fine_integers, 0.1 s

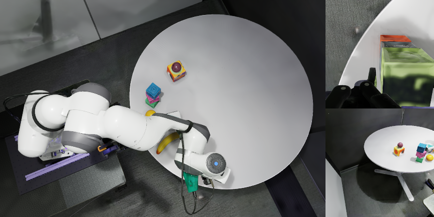R 540 -397 144, -2 1 -100, 12 99 1, 71. Camera 346 -398 1423, 11 25 -96, 92 -39 0
53998,-39669,14365,-1950,-31191,-139,7093

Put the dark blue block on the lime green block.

54239,-39449,17707,-1849,-31363,-33,8813
